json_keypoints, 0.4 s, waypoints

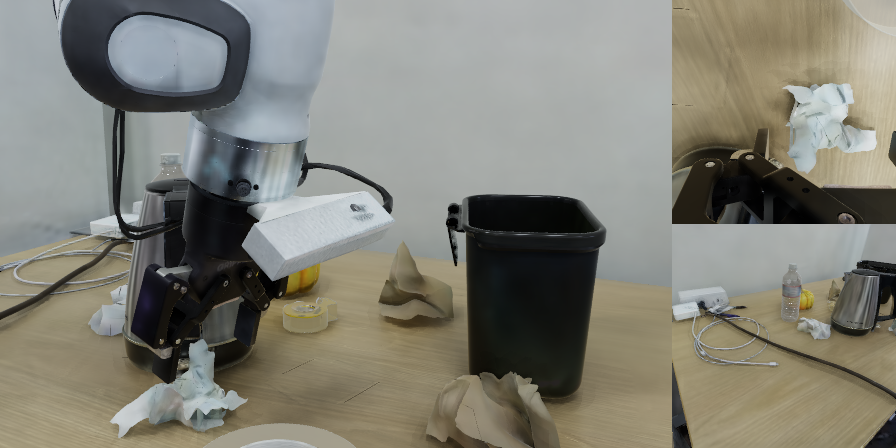R 376 -102 61, 8 28 -96, -97 22 -1, 88. Camera -93 -432 304, 89 40 -22, 41 -91 0
{"arm": {"points": [366.7, -135.2, 175.7, 428.6, -113.9, 61.6, 323.5, -89.9, 60.0]}}

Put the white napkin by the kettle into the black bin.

{"arm": {"points": [371.1, -129.9, 138.6, 431.5, -109.6, 23.5, 326.2, -86.6, 22.8]}}
